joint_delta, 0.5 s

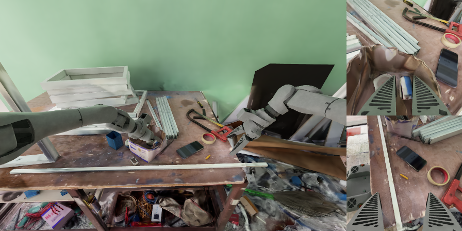R joints 21 -62 -79 -73 26 -16 72, 588 -281 129, 10 46 -88, 98 -21 0, 119. L joints -20 50 89 -84 -91 36 6, 685 122 66, 49 -38 -78, -48 -87 12, 42. Base. Camera 49 24 655, 84 0 -54, 1 -100 1

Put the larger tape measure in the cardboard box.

L413596454371404613559502 B500500500
